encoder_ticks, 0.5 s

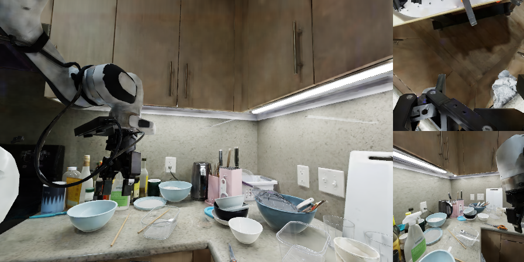R joints 1 -34 11 -154 1 108 24, 288 47 235, -22 -13 -97, 22 96 -18, 89. Camera -23 -292 374, 93 37 8, 37 -93 3
2064,1659,2173,295,2056,3275,2320,89

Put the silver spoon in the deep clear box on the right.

2073,1777,2171,398,2054,3360,2250,89
